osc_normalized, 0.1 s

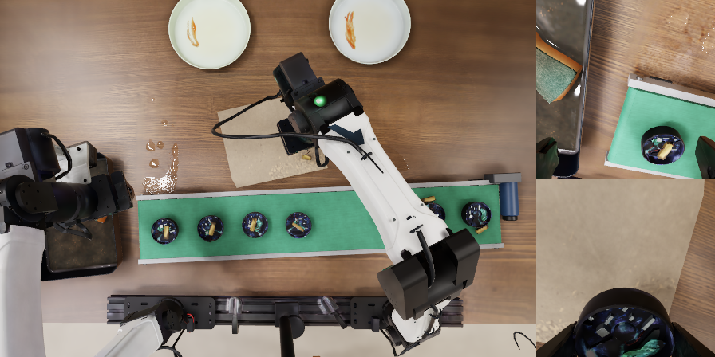R 387 -41 64, -1 0 -100, 34 -94 -1, 56. L 256 333 138, -1 0 -100, 31 -95 0, 82. Camera 288 32 749, 1 0 -100, 0 -100 0

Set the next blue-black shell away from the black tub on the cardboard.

[0.055, 0.021, -0.049, 0.000, 0.000, 0.000, 0.04, 0.000, 0.000, 0.000, 0.000, 0.000, 0.000, -0.76]
